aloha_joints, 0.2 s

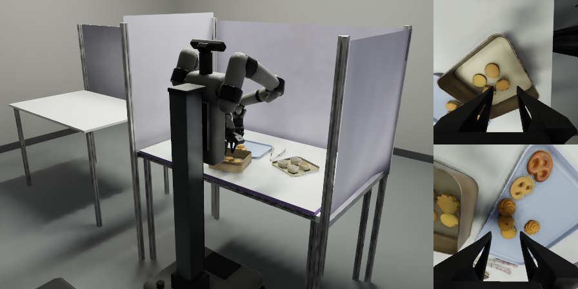R joints -62 8 -90 -92 -9 41 -59, 400 88 70, 0 0 -100, 79 61 0, 53. L joints -60 22 -103 -127 43 76 3, 201 -1 85, -1 0 -100, -95 31 1, 44. Torso joints 640. Base. Camera -1314 -1147 819, 73 59 -34, 63 -78 0
[-1.043, 0.375, -1.799, -2.223, 0.745, 1.325, 0.047, 0.49, -1.089, 0.143, -1.579, -1.607, -0.161, 0.718, -1.037, 0.59, 0.640, 0.000, 0.000, 0.000]

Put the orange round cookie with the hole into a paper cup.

[-1.061, 0.368, -1.806, -2.219, 0.765, 1.314, 0.055, 0.50, -1.080, 0.138, -1.579, -1.595, -0.161, 0.718, -1.038, 0.60, 0.640, 0.000, 0.000, 0.000]
